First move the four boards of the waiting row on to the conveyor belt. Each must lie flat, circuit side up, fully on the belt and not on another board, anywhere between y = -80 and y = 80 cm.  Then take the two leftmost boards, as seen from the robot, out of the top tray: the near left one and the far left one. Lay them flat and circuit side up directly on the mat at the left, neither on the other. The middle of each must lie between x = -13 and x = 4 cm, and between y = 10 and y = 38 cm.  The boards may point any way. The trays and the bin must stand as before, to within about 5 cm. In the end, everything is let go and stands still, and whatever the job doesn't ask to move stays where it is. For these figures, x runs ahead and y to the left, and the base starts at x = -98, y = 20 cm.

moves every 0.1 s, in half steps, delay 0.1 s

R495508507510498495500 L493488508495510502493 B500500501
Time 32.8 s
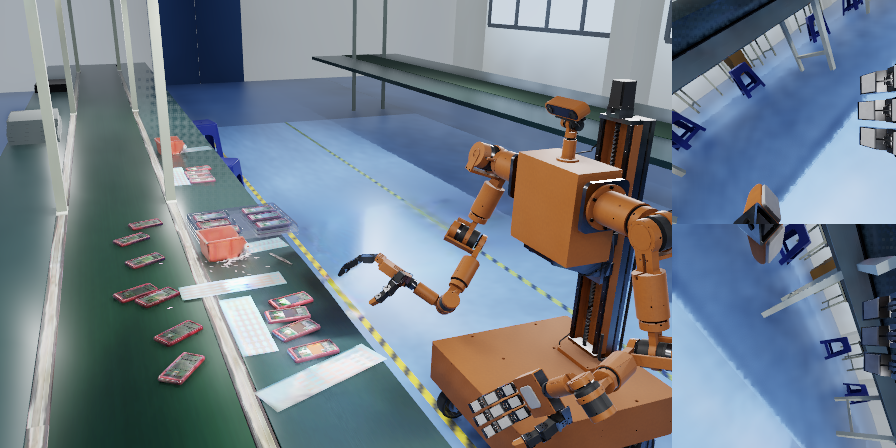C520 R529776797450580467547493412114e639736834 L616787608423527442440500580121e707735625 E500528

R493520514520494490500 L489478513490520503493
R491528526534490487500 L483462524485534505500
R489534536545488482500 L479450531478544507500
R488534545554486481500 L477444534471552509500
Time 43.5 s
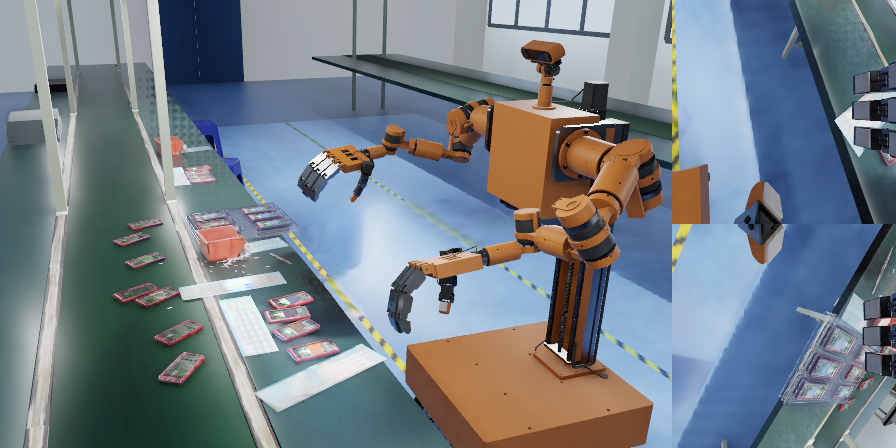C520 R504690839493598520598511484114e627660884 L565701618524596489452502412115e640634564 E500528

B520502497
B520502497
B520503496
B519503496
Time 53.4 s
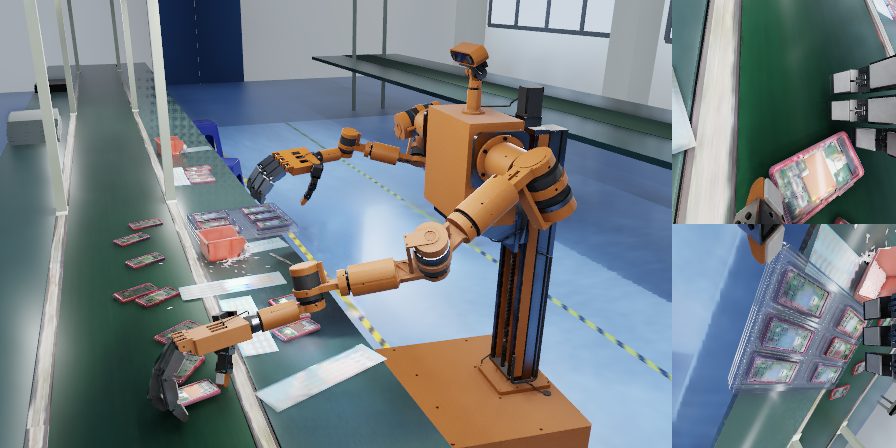C520 R457689830494598521597511477114e583660866 L429716556526596494467503405087e555647578 E500528

hold
L500498500500498500530
L500498500500498500530
L501480502500500500508
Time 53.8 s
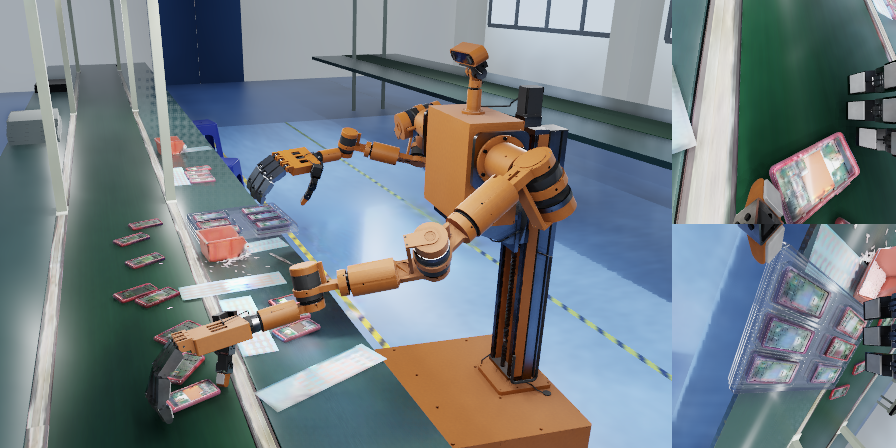C520 R457689830494598521597511477114e583660866 L429716557526596493467502405112e556647577 E500528

L503464503
L522468528
L539474544
L559480572
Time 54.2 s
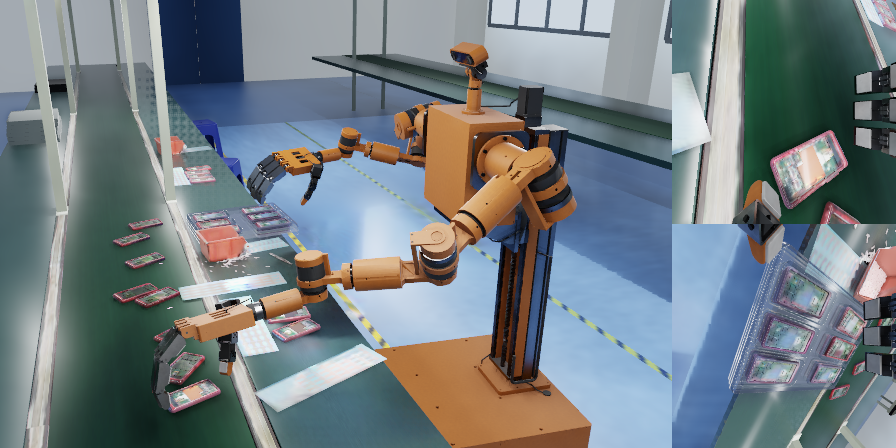C520 R457689830494598521597511477114e583660866 L431710561526596493467502406115e559648571 E500528

L574488594e541534475
L581490598e534536488
L581490600
L581490598
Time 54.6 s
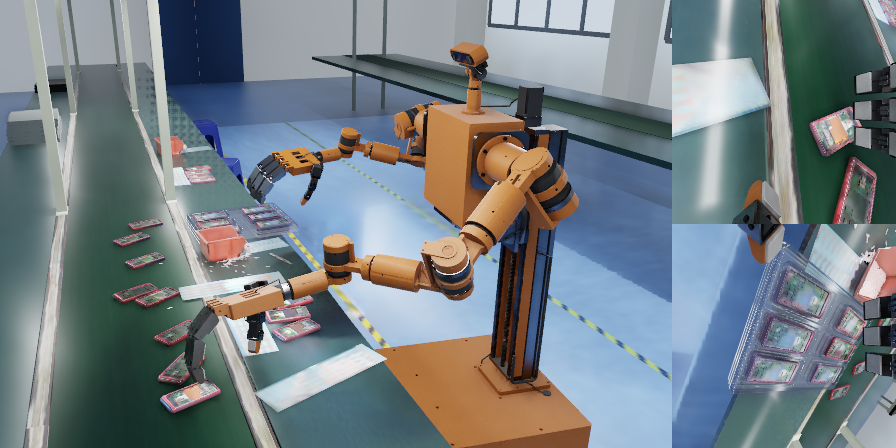C520 R457689830494598521597511477114e583660866 L447707581526596493467502406115e566653566 E500528

L581488600500496498500
L580486602
L580486604
L580486602
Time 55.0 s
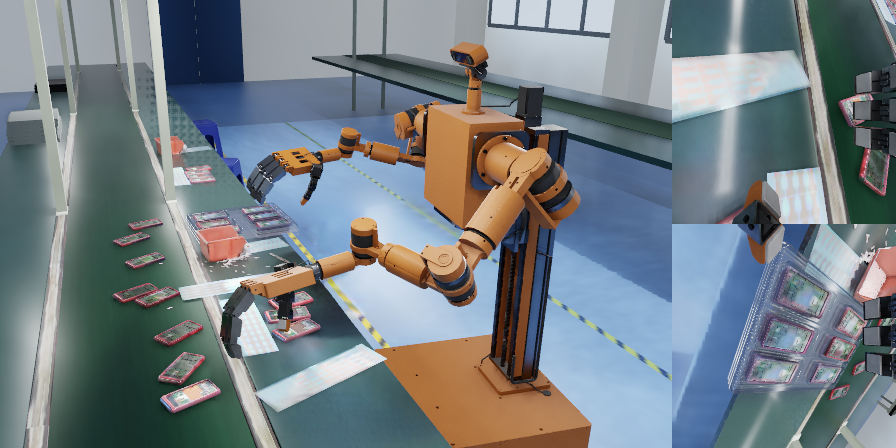C520 R456689830494598521597511478114e583660866 L464704602527596494469502405115e568659570 E500528

L580484604
L579486599
L574486594
L554498573
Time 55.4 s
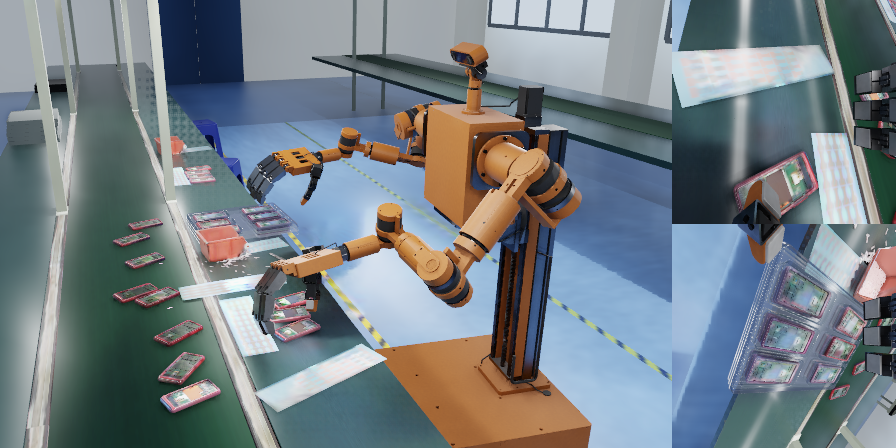C520 R456689830494598521597511478114e583660866 L480701623527596493469502405115e568665580 E500528

L536510548
L519526523
L507540504
L504532499
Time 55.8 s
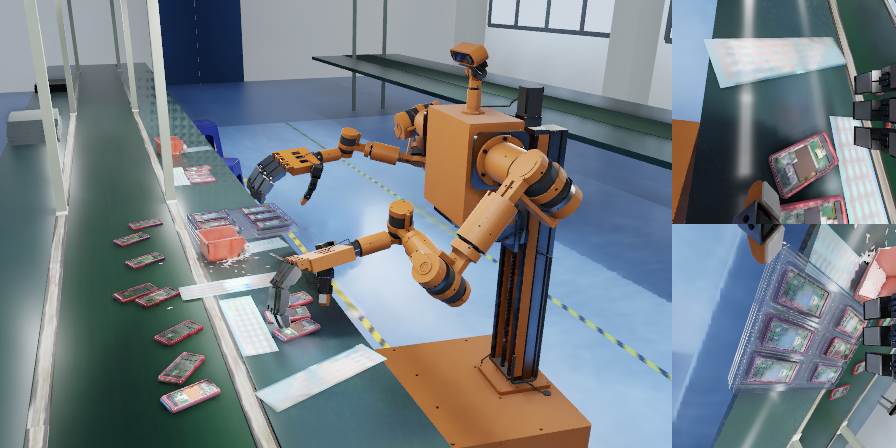C520 R457689830494598521597511477114e583660866 L487704633526596494469503405115e569668587 E500528

L502520500
L500510500
hold
hold
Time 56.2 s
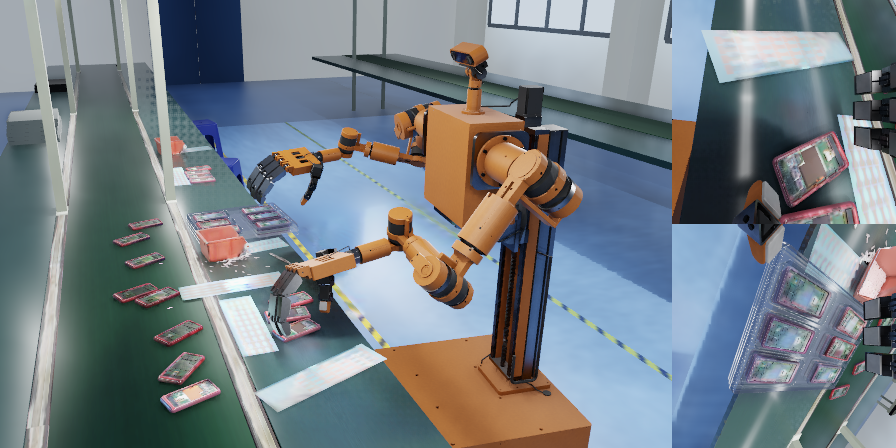C520 R457689830494598521597511477114e583660866 L487708632527596494469503405115e570670587 E500528

hold
L498512493502502500500
L493524486502506500500
L495526488500506500500
L496522491
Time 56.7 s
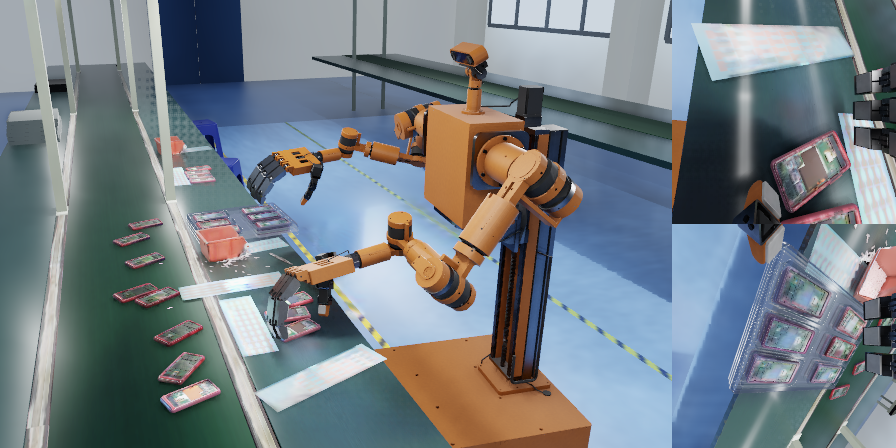C520 R457689830494598521597511477114e583660866 L486711631526596494466503406115e571670585 E500528

L497518495
L499516498
L499508498
hold
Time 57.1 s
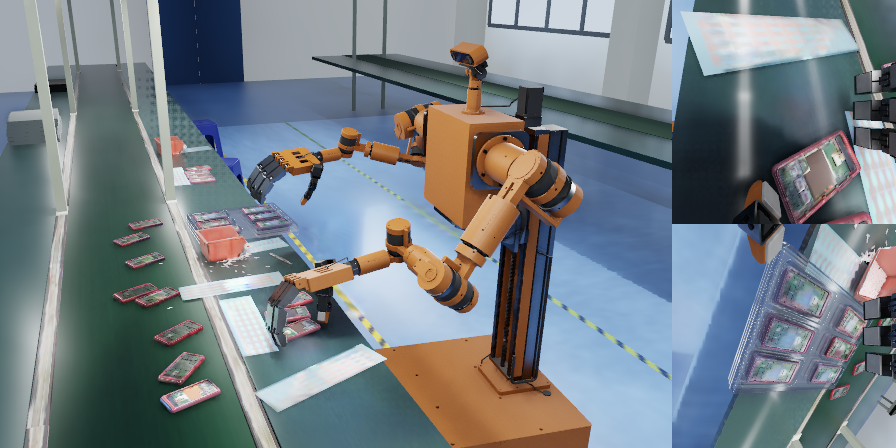C520 R457689830494598521597511477114e583660866 L485715630526596494466503406115e572671584 E500528

hold
hold
L494498501500502500472
L485498501500502500472
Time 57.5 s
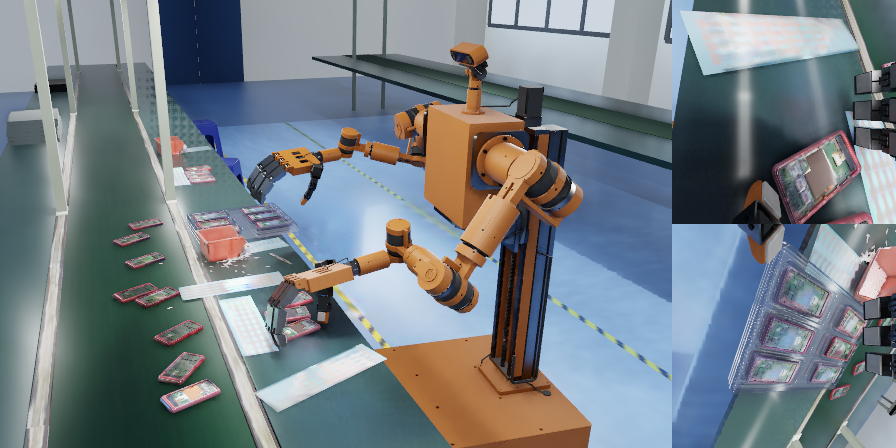C520 R457689830494598521597511477114e583660866 L485715630526596494465503406101e572670584 E500528

L490478500
L498458500
L500446500
L500436500
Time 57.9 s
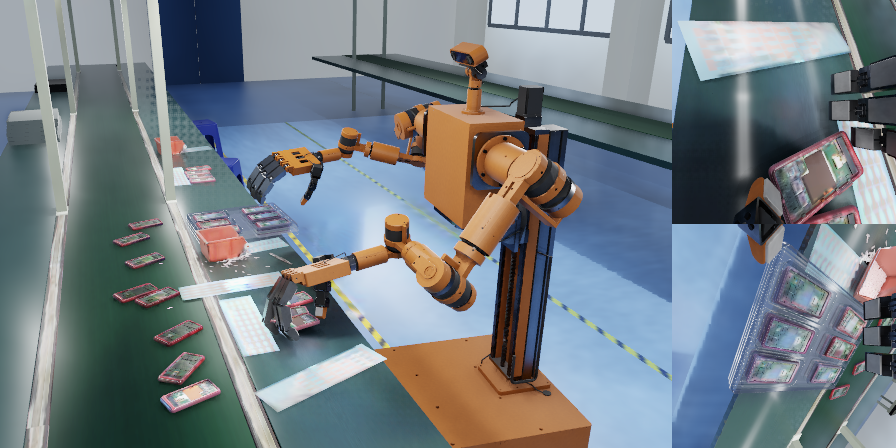C520 R457689830494598521597511477114e583660866 L484710630526596493464503407087e571669583 E500528

L500462500
L498488500
hold
hold
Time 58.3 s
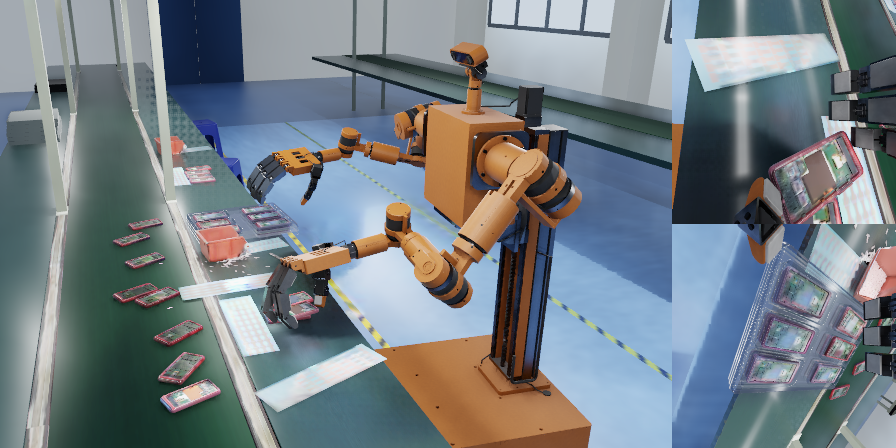C520 R457689830494598521597511477114e583660866 L483703630526596494464503407087e569666582 E500528

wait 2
L490500483
L482500465
L468498437
L455496415
L452498402
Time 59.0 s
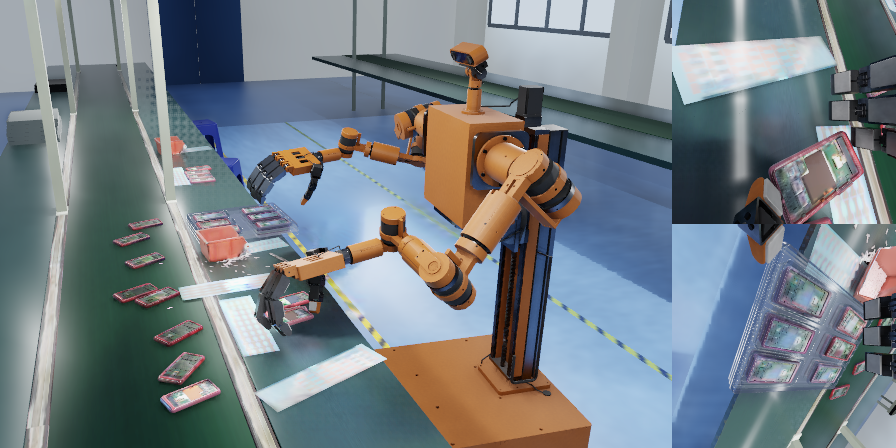C520 R457689830494598521597511477114e583660866 L479704620526596494464504407087e569664575 E500528

L450498401498498500500
L448498401
L448496401
L448496399
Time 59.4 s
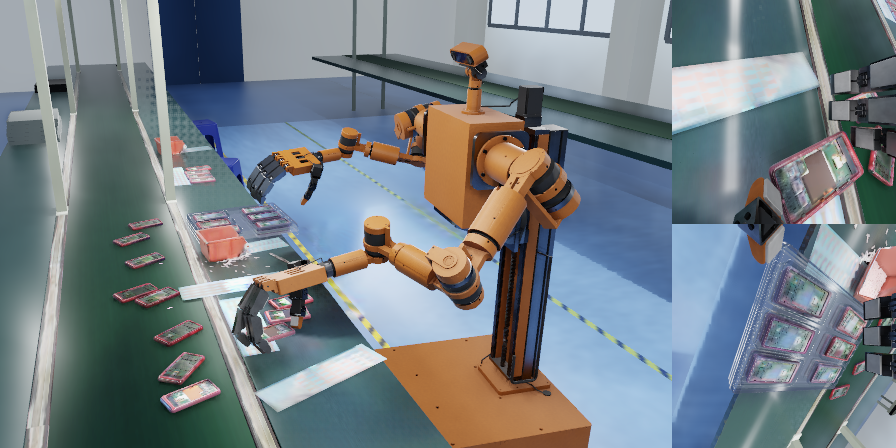C520 R457689830494598521597511477114e583660866 L468704599527596493465503406087e571657564 E500528

L446498399
L446498399
L446496399500498500500
L448496401
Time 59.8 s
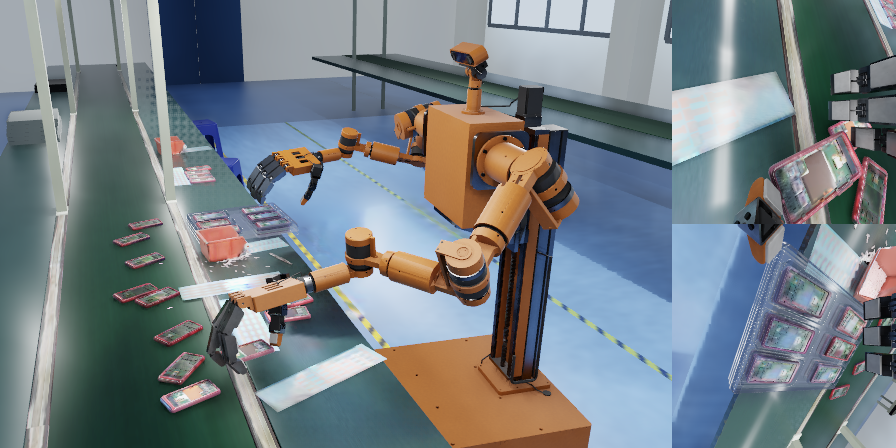C520 R457689830494598521597511477114e583660866 L456703578527596493466503406087e573651556 E500528

L448496399
L448496401
L447496403
L450500410500498502500
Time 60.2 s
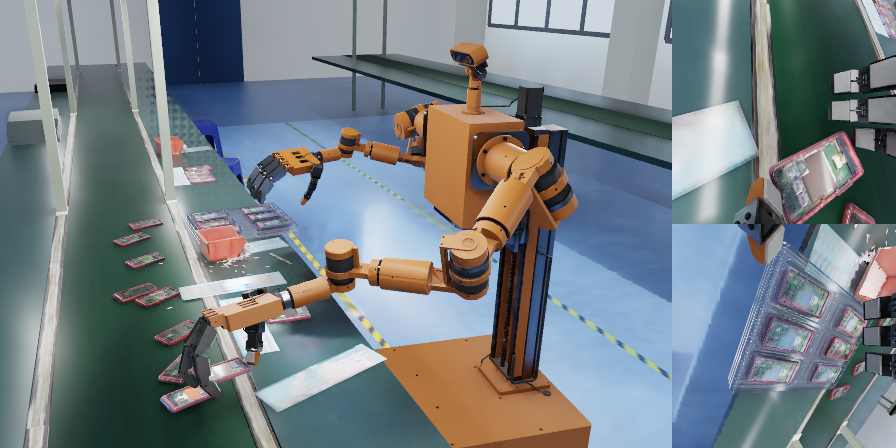C520 R457689830494598521597511477114e583660866 L445703556527596493467503406087e571646555 E500528

L455504415
L469524441
L480540464
L489550479
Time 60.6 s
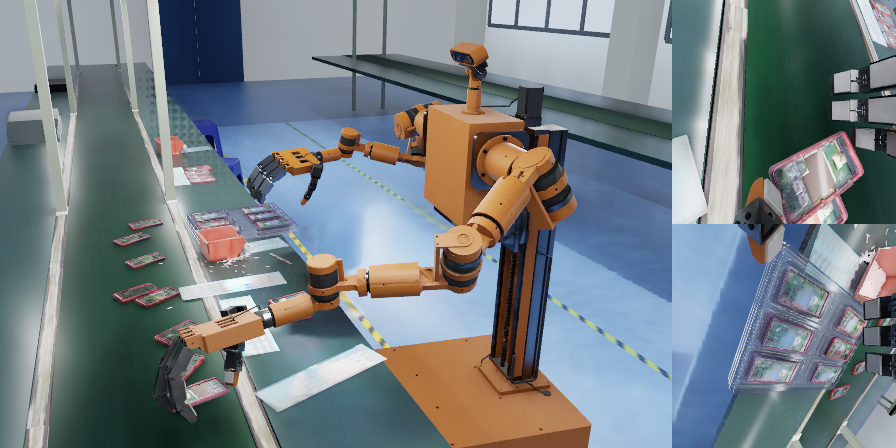C520 R456689830494598521597511478114e583660866 L437706540525597494468503405087e566645559 E500528

L494556490
L497542495
L500526500
L500510500
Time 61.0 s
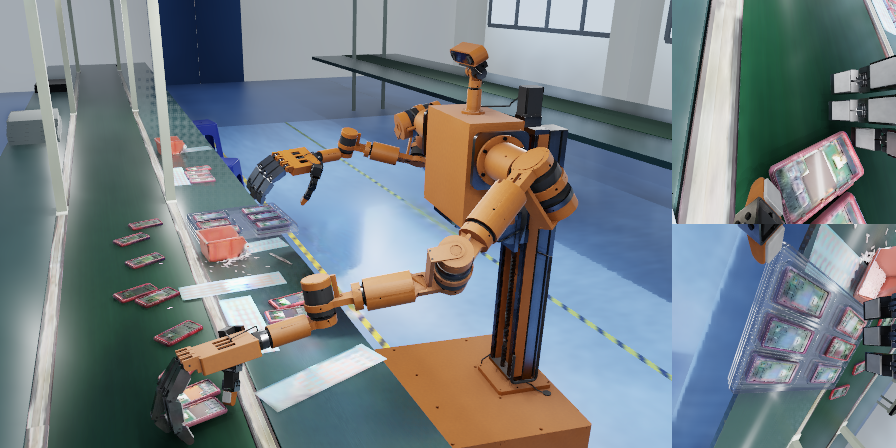C520 R456689830494598521597511478114e583660866 L436716537526596494468503405087e563650566 E500528

hold
hold
hold
L500498500500500500530
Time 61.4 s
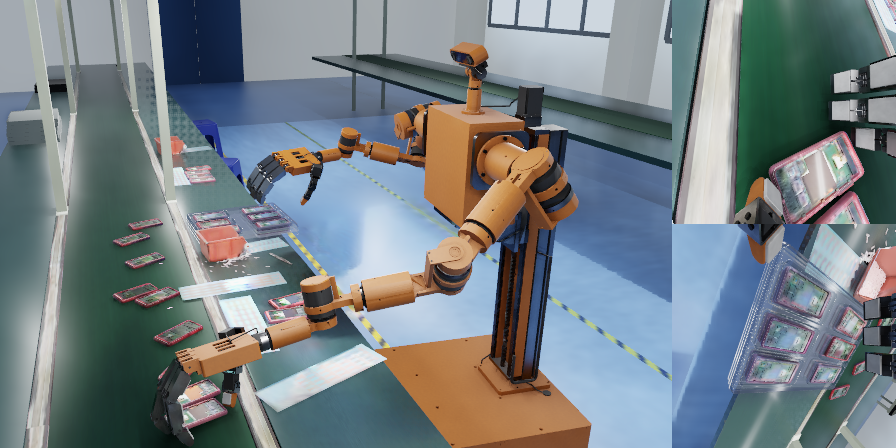C520 R456689830494598521597511478114e583660866 L436717538526596494468503405087e563651567 E500528

L500498500500500500530
L501482502500500500507
L503464505
L511464530502502500500
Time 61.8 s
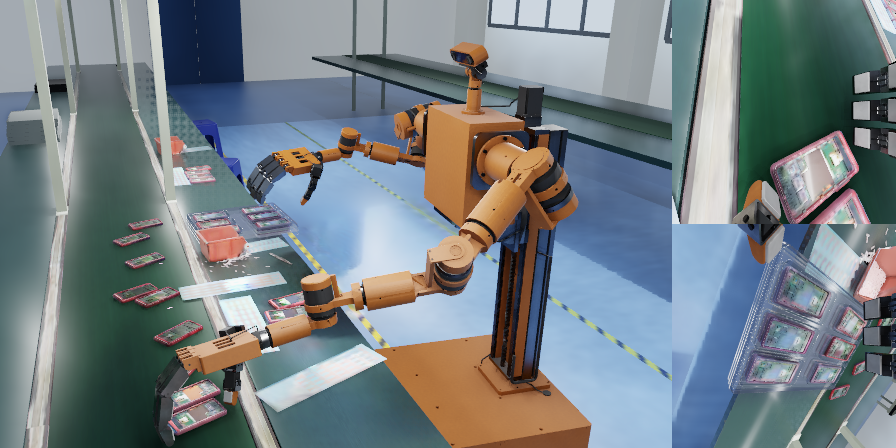C520 R456689830494598521597511478114e583660866 L436715538526596493467502406114e564650565 E500528

L522474555502506500500
L535484585502510500500
L545490604500510498500
L548492615500510498500
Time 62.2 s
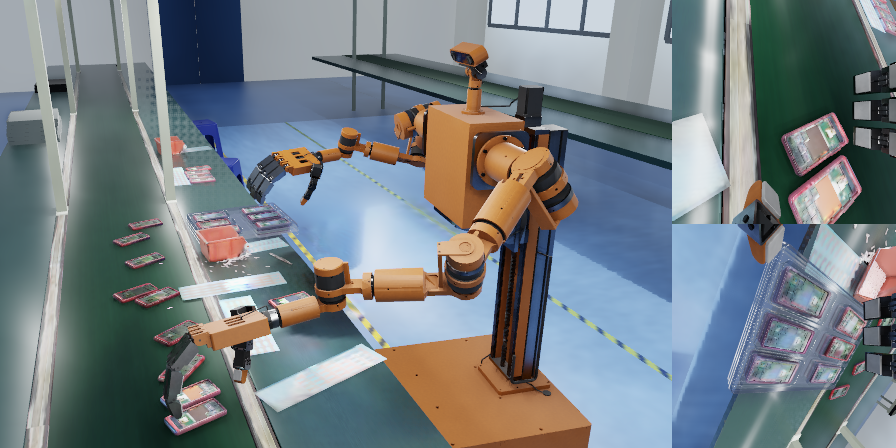C520 R456689830494598521597511478114e583660866 L441708552525596492462502407114e570649557 E500528

L548490615502512500500
L549490613500512500500
L548490615500510498500
L548490617500512498500
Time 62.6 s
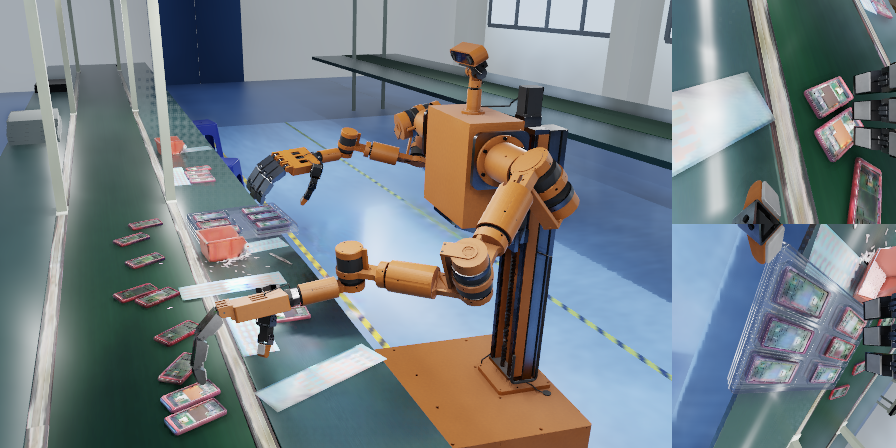C520 R456689830494598521597511478114e583660866 L451706576525596489455502411114e574651555 E500528

L546490614500512500500
L546490616502512500500
L547490619502512500500
L547488619500512500500
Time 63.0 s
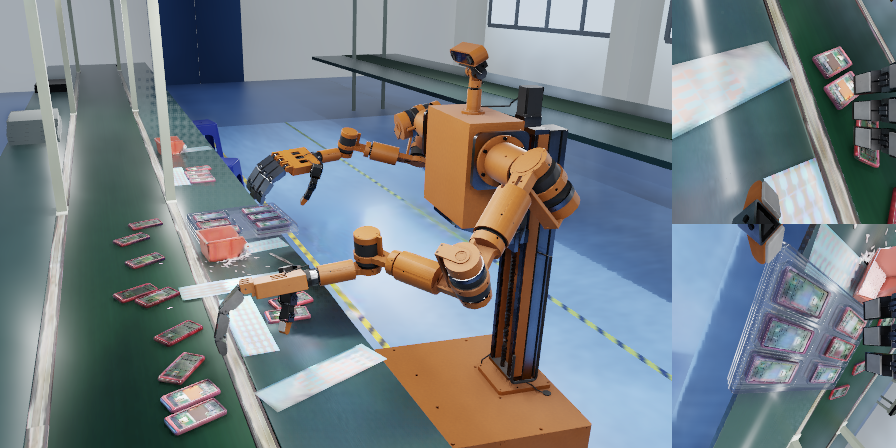C520 R456689830494598521597511478114e583660866 L461704602524596488447503415114e573654559 E500528

L546488616500512498500
L546488616500512498500
L547488619500512500500e487530554
L546490616500512500500e488530557
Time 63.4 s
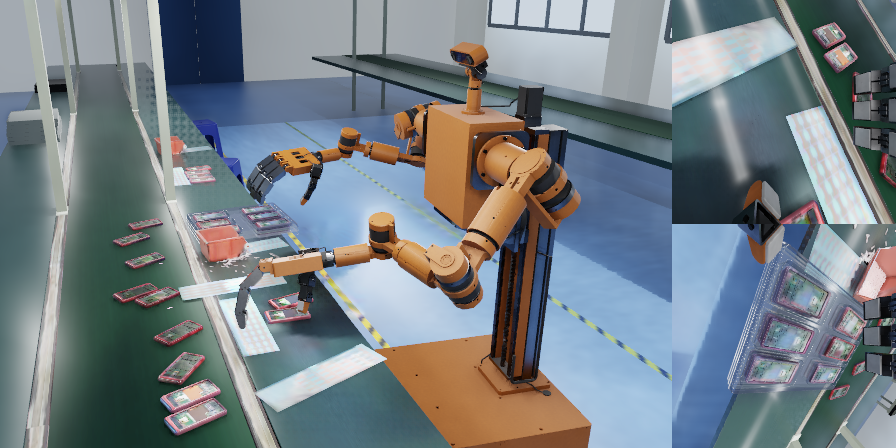C520 R456689830494598521597511478114e583660866 L470702626523596485439503421114e570659567 E500528

L543490609502510499500
L531500582502508500500
L522510555500506500500
L512528526
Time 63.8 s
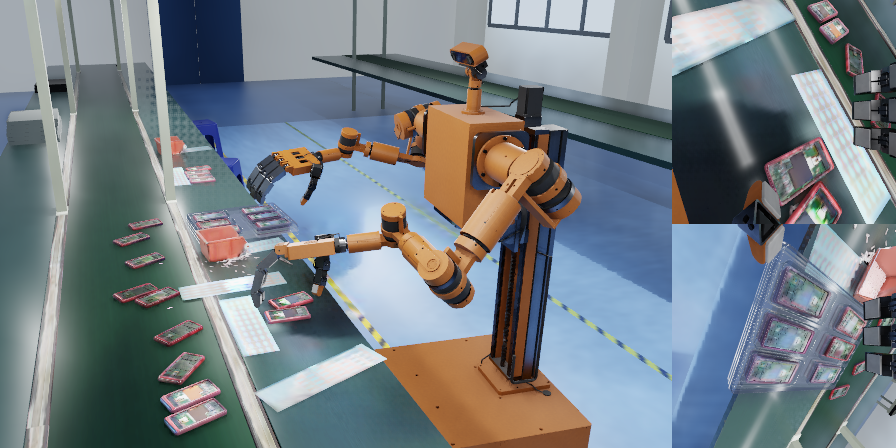C520 R456689830494598521597511478114e583660866 L478701647522596485434503425114e569664577 E500528

L504540507
L502532500
L502520500
L502510500
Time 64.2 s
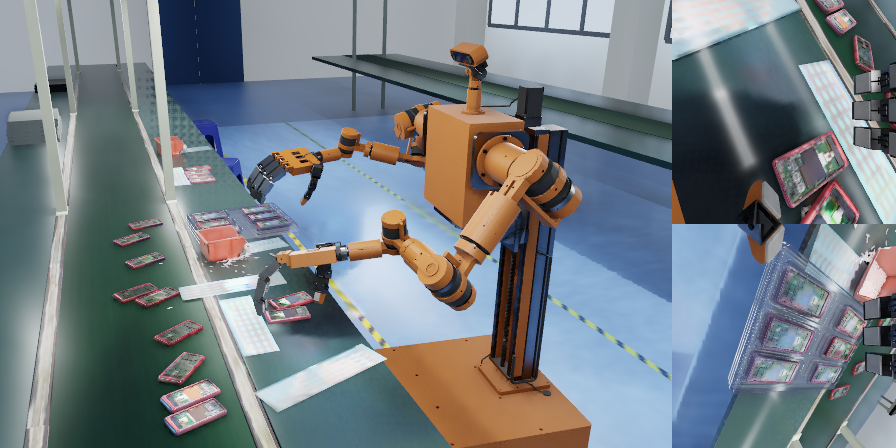C520 R457689830494598521597511477114e583660866 L479708648523596484434503425114e570667580 E500528

hold
hold
hold
L494512499
L487524495500502502500
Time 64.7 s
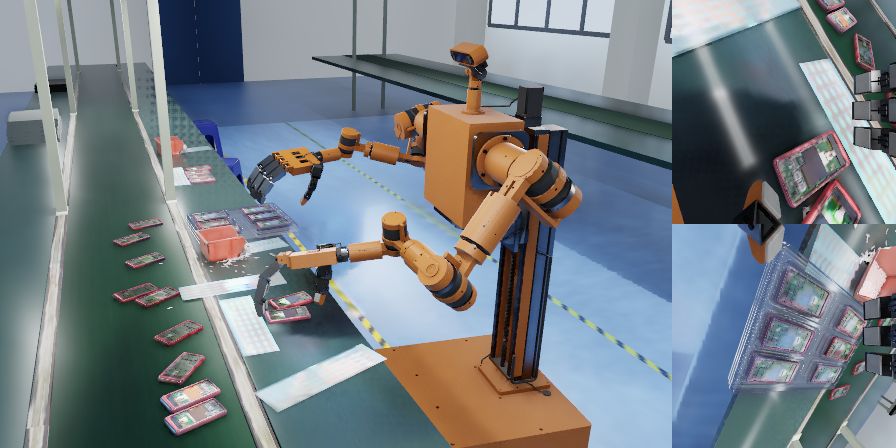C520 R457689830494598521597511477114e583660866 L479709648522596484434503425114e570667580 E500528

L489524493
L493520494500502500500
L495518497
L496516499
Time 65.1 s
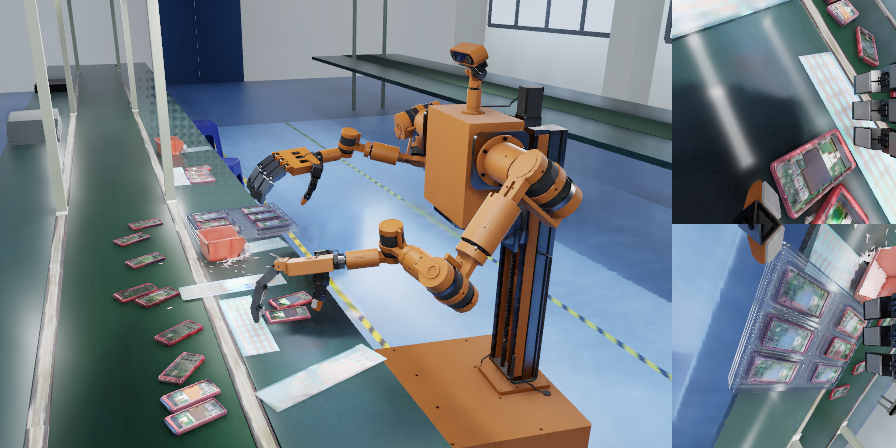C520 R457689830494598521597511477114e583660866 L477714648522596484433503426114e571668580 E500528

L498508500
hold
hold
hold
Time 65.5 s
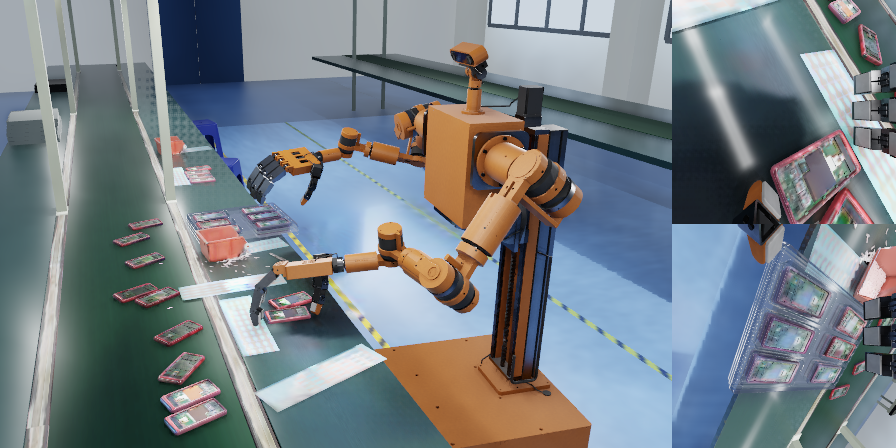C520 R457689830494598521597511477114e583660866 L476716647522596484433503426114e572668580 E500528

L495500503500500500473
L488498505500500500473
L491480502
L498458501
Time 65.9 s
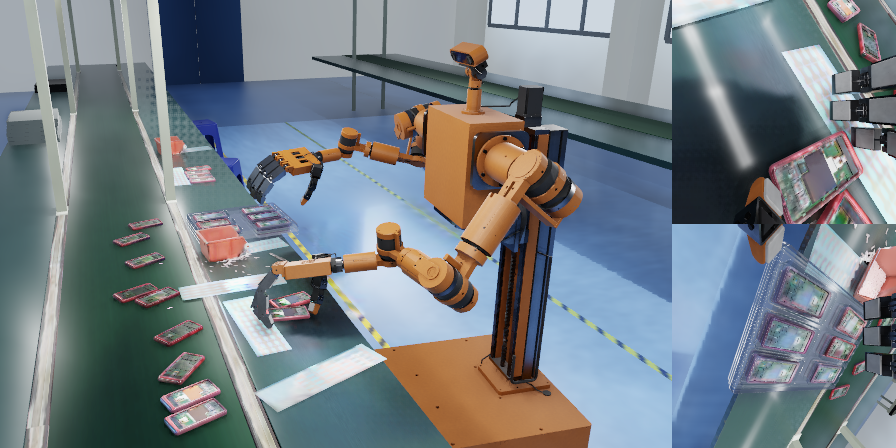C520 R456689830494598521597511477114e583660866 L475715648522596483432503426088e571668581 E500528

L500444502
L500438500
L500464500
L498488500
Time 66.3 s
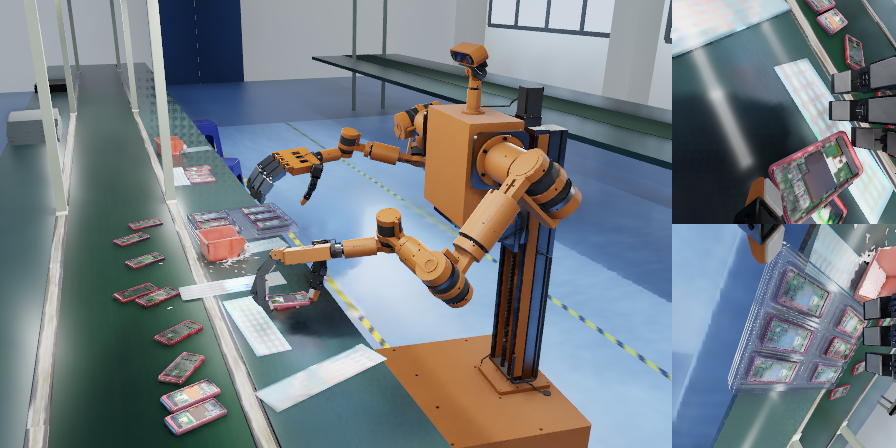C520 R456689830494598521597511477114e583660866 L475704648521596483432502427087e568665579 E500528

hold
hold
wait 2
L495500478
L490498458500496500500
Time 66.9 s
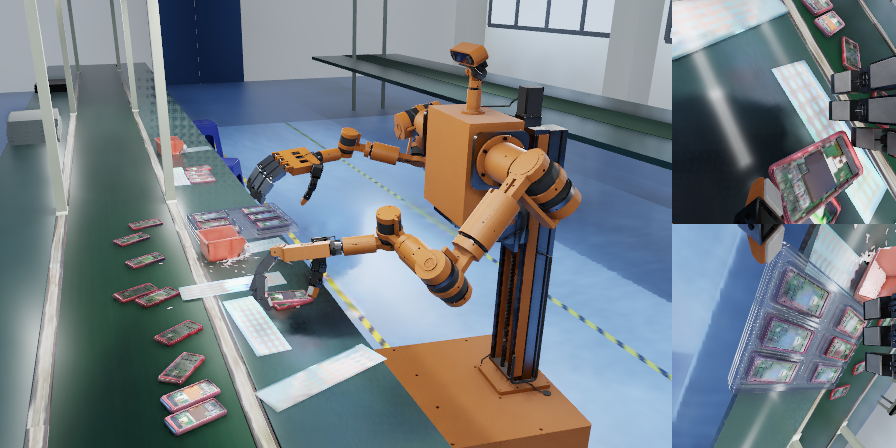C520 R457689830494598521597511477114e583660866 L475704648521596484432503427087e568664578 E500528

L482498428500492500500
L474498403500492500500
L472498393498490501500
L472498386498488501500
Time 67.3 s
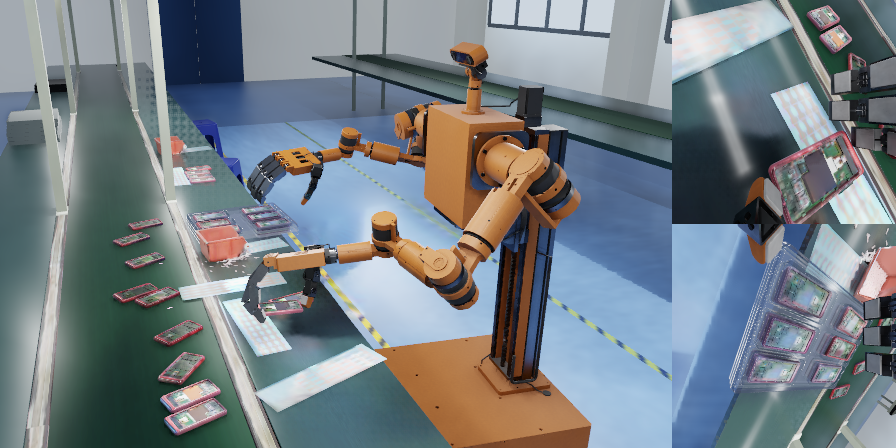C520 R457689831494598521597511477114e584660866 L470704632522596485436503423087e570660569 E500528

L472496386500490500500
L470496384500490500500
L468498385500490500500
L469498388500490500500
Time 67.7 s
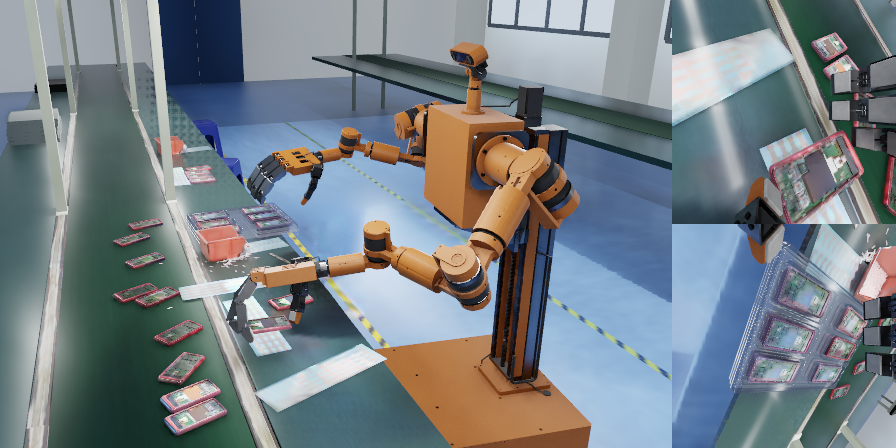C520 R457689831494598521597511477114e584660866 L464704608523596486442502418087e574655558 E500528

L472496386500490500500
L470496386500490500500
L469496388500488500500
L471496388500488500500
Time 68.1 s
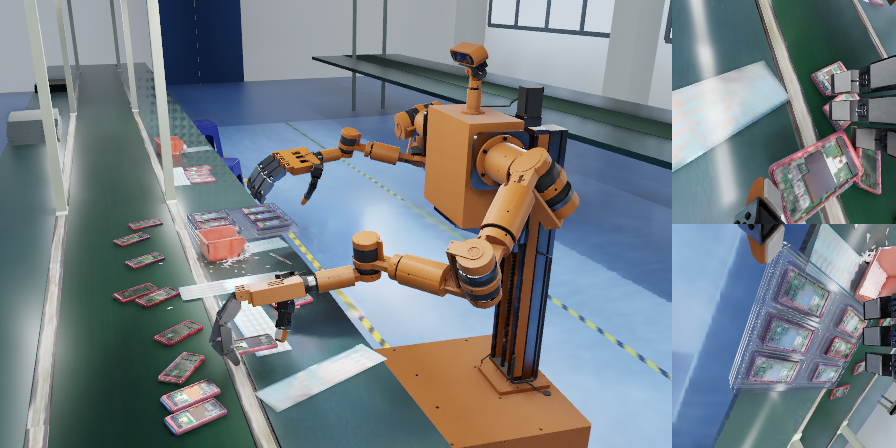C520 R457689831494598521597511477114e584660866 L458703583524596488449503414087e577650551 E500528

L471496390500490500500
L471498390500490502500
L471498390500490502500
L470496386498490500500
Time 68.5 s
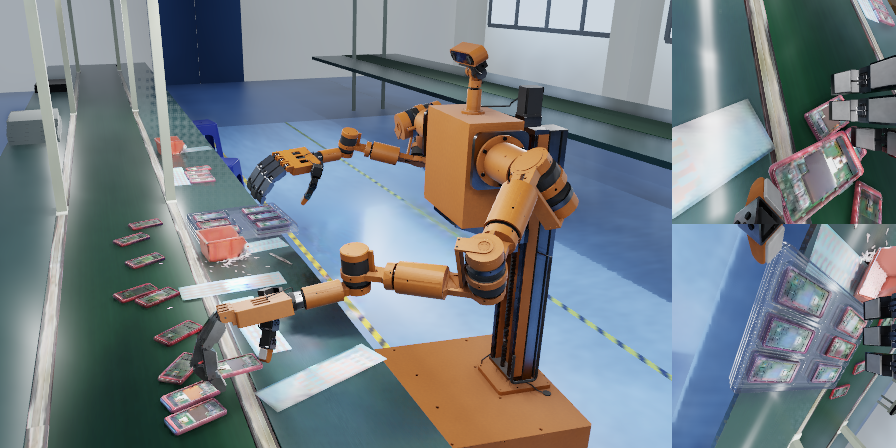C520 R457689831494598521597511477114e584660866 L452703560525596491456503410087e578646548 E500528

L469496388498490500500
L469494390500490500500
L470498394500490500500
L471500396500490500500
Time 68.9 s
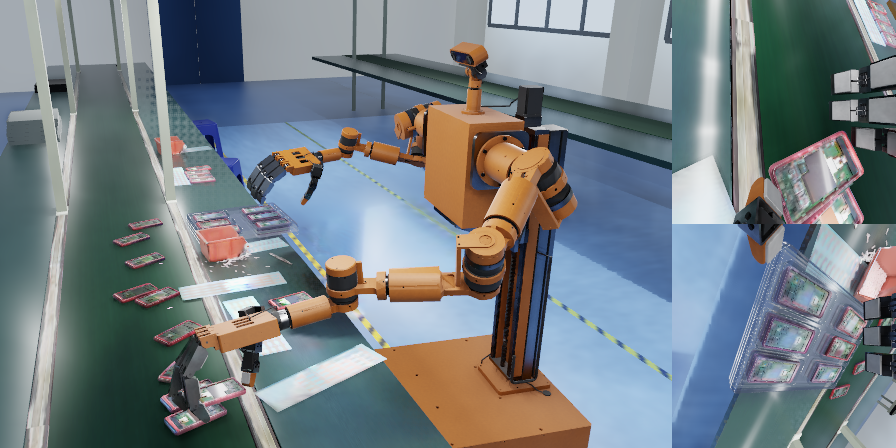C520 R457689831494598521597511477114e583660866 L445703535526596492464502407087e575643549 E500528

L481520424500494500500
L486538455500498500500
L492554475
L495562486e477564571
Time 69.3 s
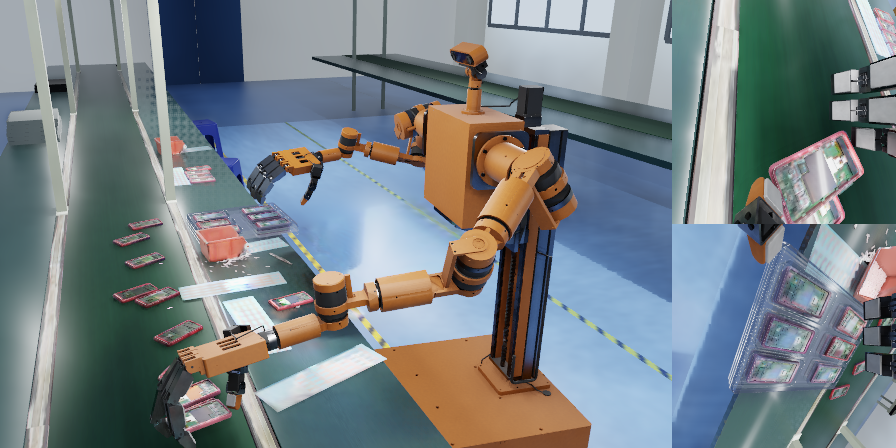C520 R457689830494598521597511477114e583660866 L441707520525597494467502406087e570646555 E500528

L499550494
L504534501
L504518501
L502506500
